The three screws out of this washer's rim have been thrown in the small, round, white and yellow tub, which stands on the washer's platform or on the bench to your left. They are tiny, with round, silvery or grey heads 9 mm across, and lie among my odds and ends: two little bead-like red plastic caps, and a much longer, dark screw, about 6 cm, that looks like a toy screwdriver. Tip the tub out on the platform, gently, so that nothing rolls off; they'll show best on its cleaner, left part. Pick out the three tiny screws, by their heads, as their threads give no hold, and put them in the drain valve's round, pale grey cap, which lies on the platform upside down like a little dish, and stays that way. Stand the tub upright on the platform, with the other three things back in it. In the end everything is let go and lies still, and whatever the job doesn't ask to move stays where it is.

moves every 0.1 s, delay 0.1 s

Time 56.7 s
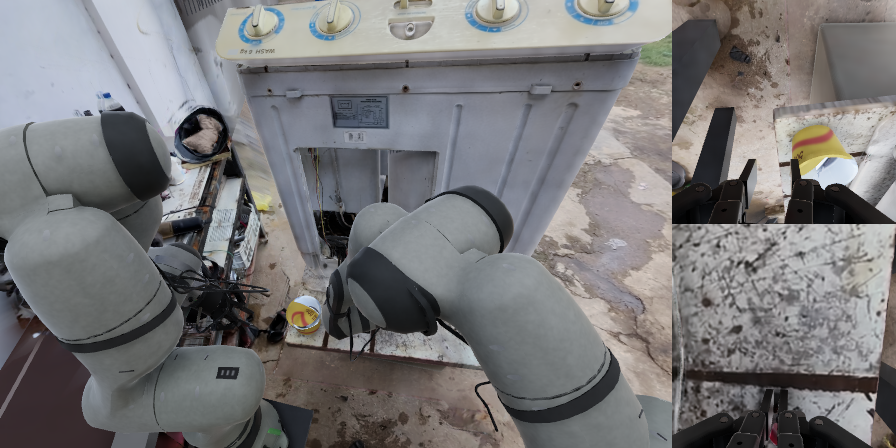C545 R497742371500600500484500401008e518579316 L411705364551586499522488597032e417544326

R501502499
R501502499
R501502499
R501502499
R501502499
R501502499
R501502499
R501502499
R501498499
R501495499
R503483498
R505473498
R517473496
R529481494499501499492
R533488495
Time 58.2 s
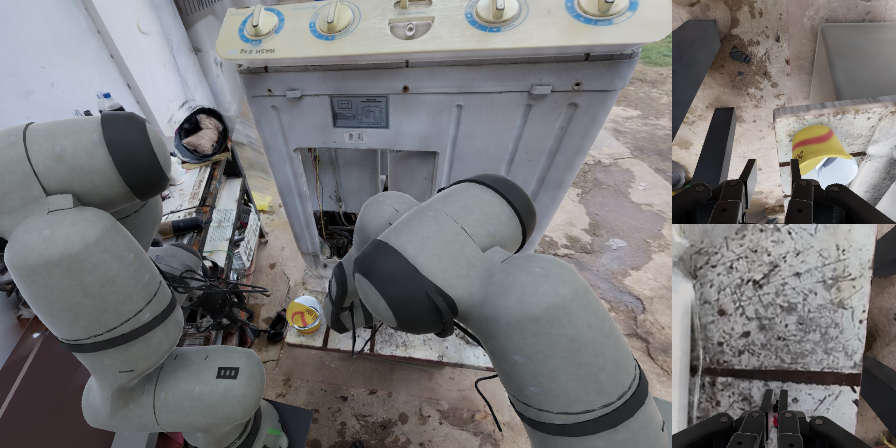C545 R501733370500600500484500401008e522572313 L411705364551586499522488597032e417544326

R531492496
R531496494501501501492
R536501493
R522500496
R519498497500501500492
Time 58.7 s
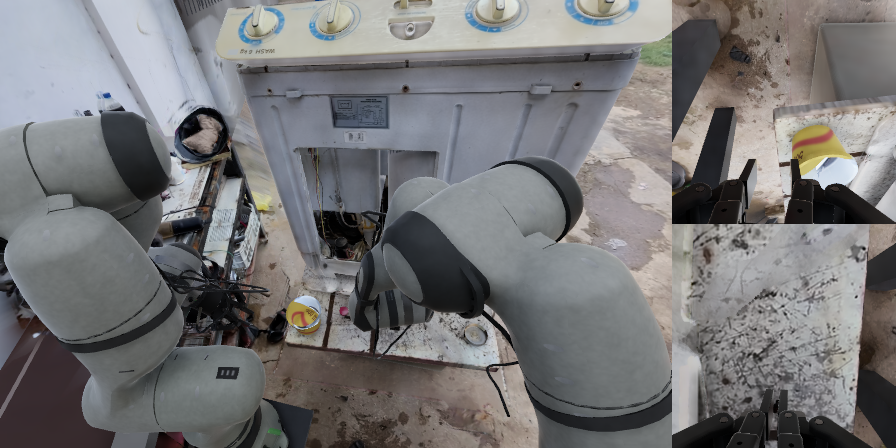C545 R519731368500600501482501402008e530567314 L411705364551586499522488597032e417544326

R524498495
R537499493
R525498497
R519497497500501501492
R523498495
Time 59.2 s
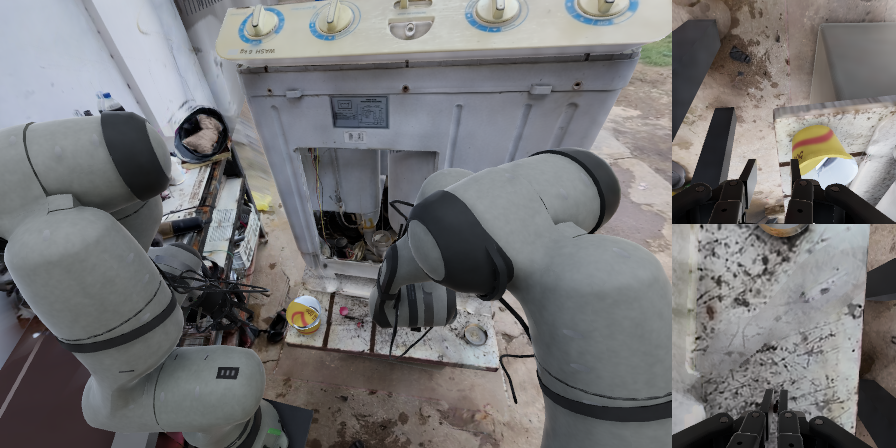C545 R532731366501600500481500402008e538565316 L411705364551586499522488597032e417544326

R537499493
R525499497
R519498497500501501492
R523499495
R537499494
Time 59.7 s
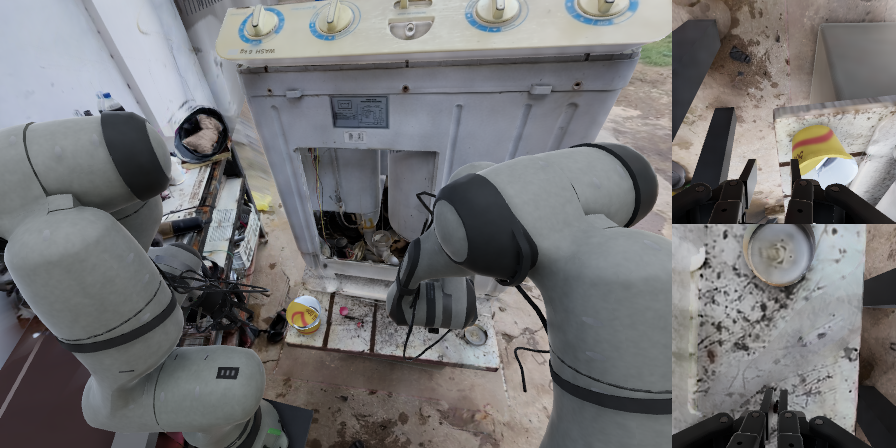C545 R545731363500600500479500402008e546564318 L411705364551586499522488597032e417544326

R525498497
R519498497500501500492
R522498495
R534499494
R526498497
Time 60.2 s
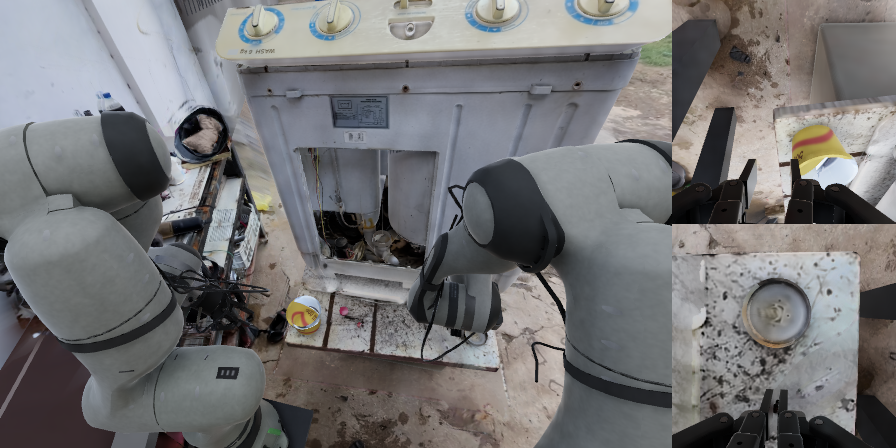C545 R558731361501600500478500403008e554564319 L411705364551586499522488597032e417544326

R516499497500501501492
R512499497
R516499497
R514499498
R509499498
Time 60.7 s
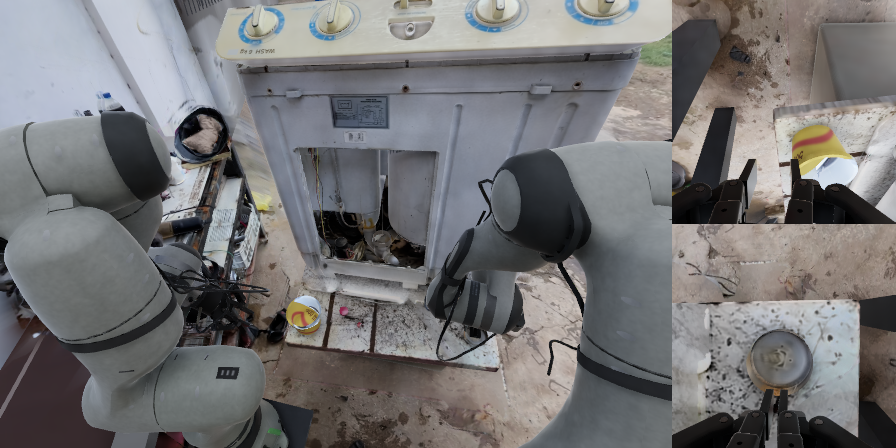C545 R570731359500600500476500403008e563563319 L411705364551586499522488597032e417544326

R507498498
R507498498
R507498499
R506499499
R506499499
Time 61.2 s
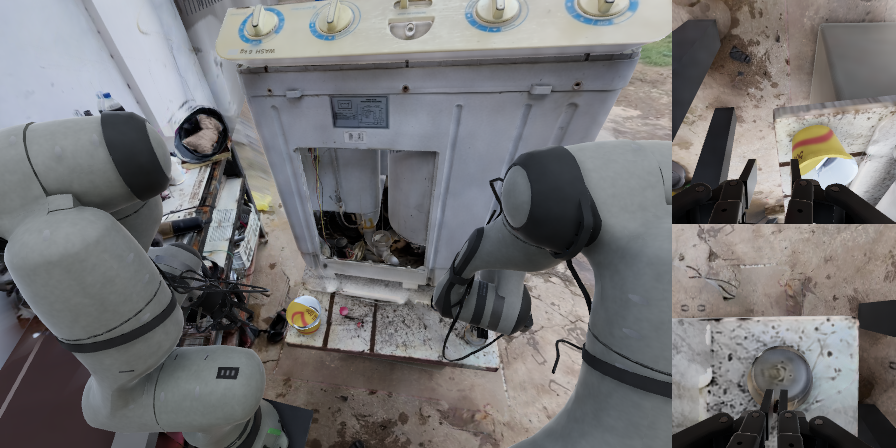C545 R574731358500600500476500403008e566563319 L411705364551586499522488597032e417544326

R504499499
hold
hold
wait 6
R500506500
R499511500
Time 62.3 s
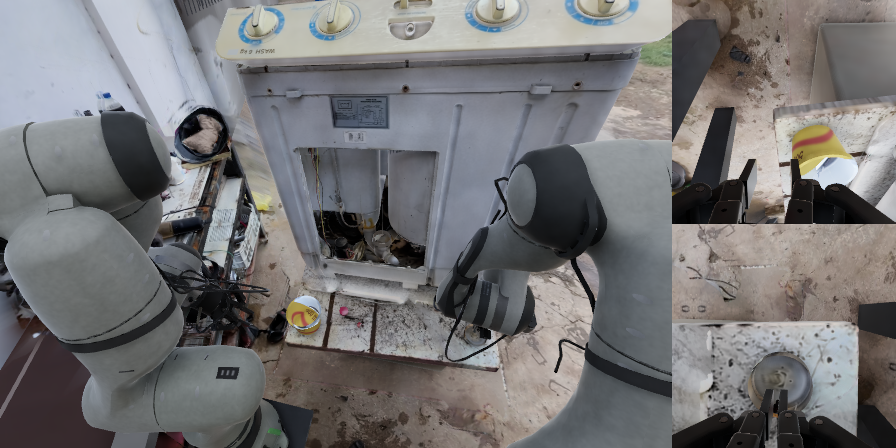C545 R575731358500600500477500403008e567563319 L411705364551586499522488597032e417544326

R500514501
R500511502
R500508501
R499507500
R500509501
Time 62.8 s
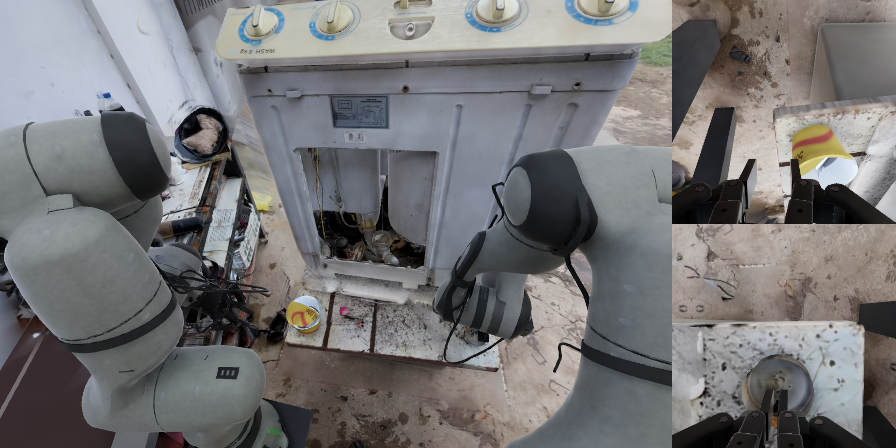C545 R575735358500600500476500403008e568567322 L411705364551586499522488597032e417544326

R500507502
R501506501
R501503500500500500514
R501502500500500500509
R500502501500500500508
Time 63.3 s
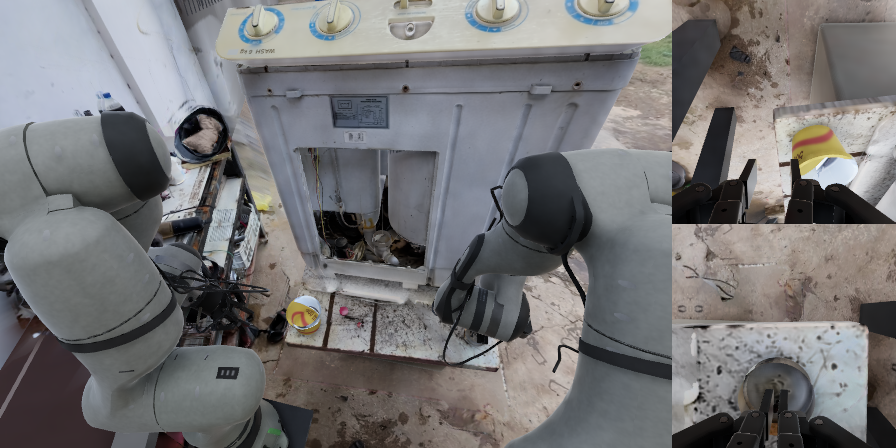C545 R575738358500600500476500403008e569569324 L411705364551586499522488597032e417544326

hold
hold
hold
hold
hold
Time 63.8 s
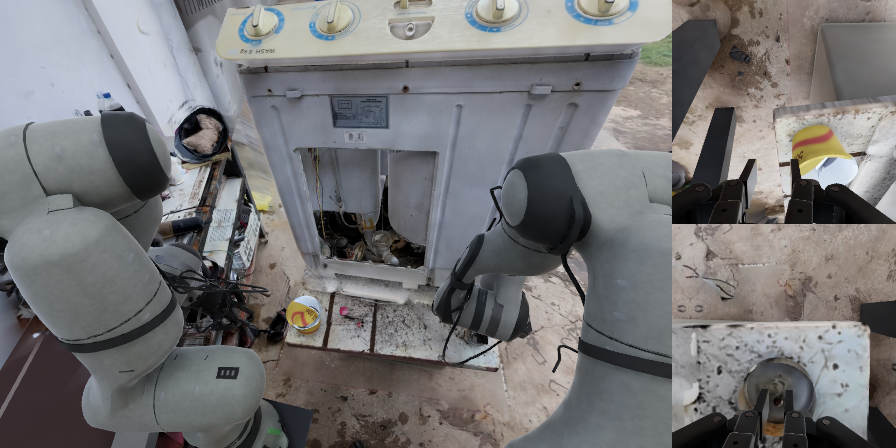C545 R575738358500600500476500403017e568569323 L411705364551586499522488597032e417544326

R495485502
R490469503500501500500
R476472504
R467489504
R465505506500501499500
R482503505
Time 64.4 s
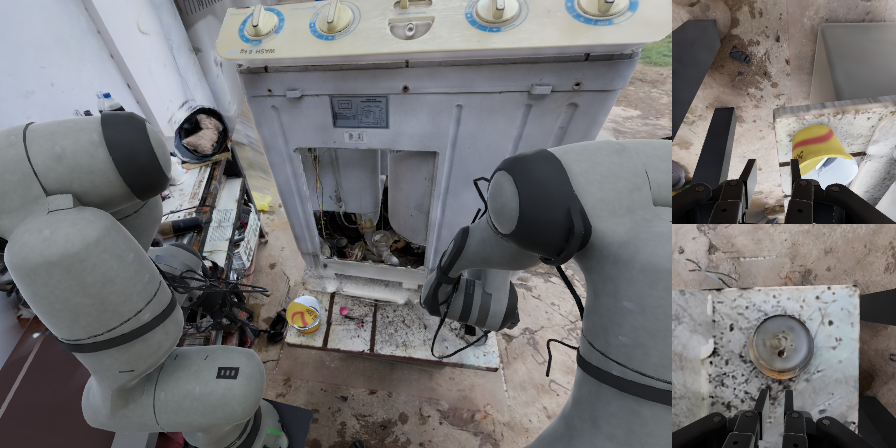C545 R564730361500600500476500403017e560562318 L411705364551586499522488597032e417544326

R482498506500501500505
R476498506499502500505
R463499508499501500505
R475500504
R482501504
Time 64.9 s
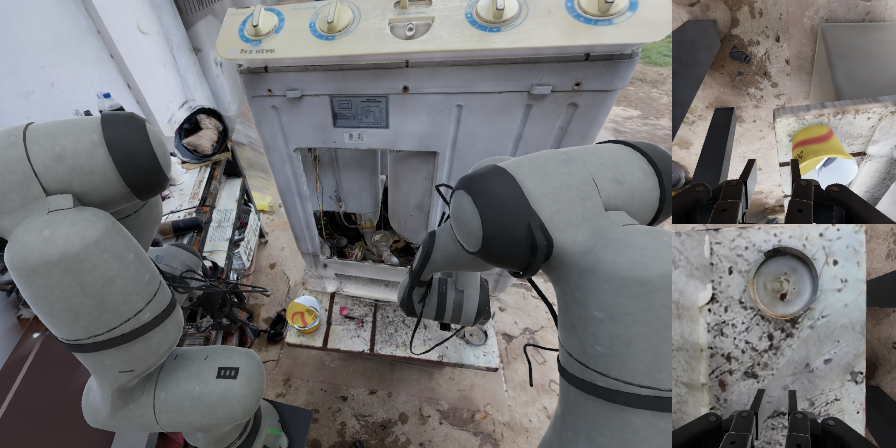C545 R550730364500600500474500403022e549564318 L411705364551586499522488597032e417544326

R480500508500502500500
R463500510
R475501504
R481501504499501499504
R479499507
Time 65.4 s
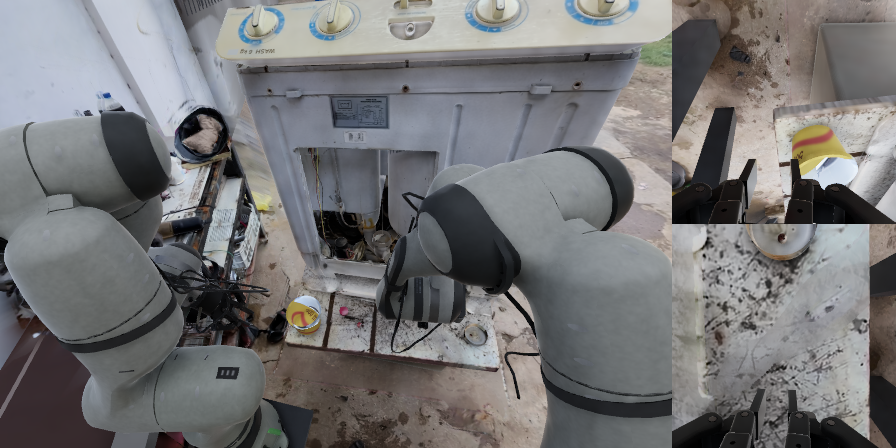C545 R538731368500600501473501404022e540565317 L411705364551586499522488597032e417544326

R463499509
R476501504
R482501505500502499500
R478499508
R462499509
